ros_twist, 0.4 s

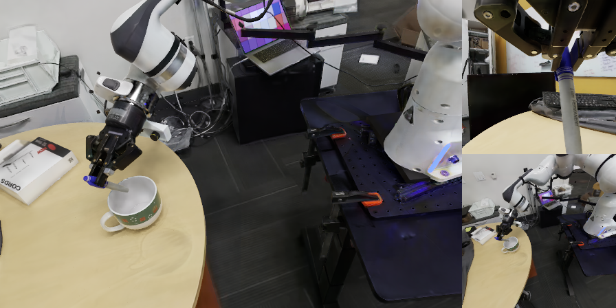R 699 30 207, 42 83 -36, 89 -46 -2, 18. Camera 421 456 645, 0 -71 -70, -99 9 -10

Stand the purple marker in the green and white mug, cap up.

twist: {linear: {x: -0.015, y: -0.020, z: -0.012}, angular: {x: 0.13, y: -0.07, z: 0.02}}
gripper: {position: 0.000}
